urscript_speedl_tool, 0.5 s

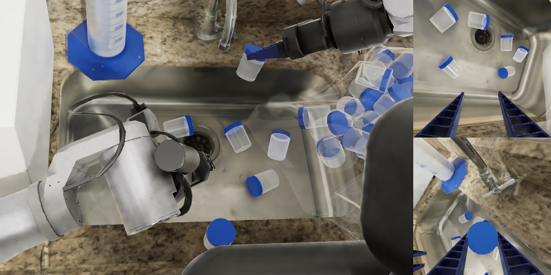R 221 725 549, -74 66 15, 58 49 65, 45. L 99 779 310, 31 87 39, 82 -45 35, 57. Camera 954, 15 88 44, 99 -17 0

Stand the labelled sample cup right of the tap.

speedl(in_tool([0.053, 0.120, -0.017, -0.29, 0.12, -1.04]), a=5) # right
rq_move(175) # right
speedl(in_tool([0.030, -0.033, 0.082, 0.30, 0.00, -1.99]), a=5) # left
rq_move(119) # left
